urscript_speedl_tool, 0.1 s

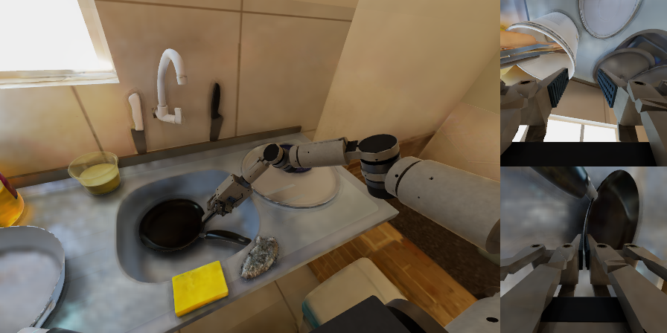R -97 569 419, -61 77 -17, -76 -63 -13, 2. L -833 195 -80, -31 86 40, -68 9 -73, 41. Base. Head -24 39. Camera 484, 5 63 78, 100 -8 0

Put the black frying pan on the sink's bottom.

speedl(in_tool([0.002, -0.014, 0.015, 0.00, 0.00, 0.00]), a=5) # right
rq_move(255) # right
speedl(in_tool([0.000, 0.000, 0.000, 0.00, 0.00, 0.00]), a=5) # left
rq_move(113) # left
set_base([0.000, 0.000, 0.00])
set_head([0.00, 0.00])
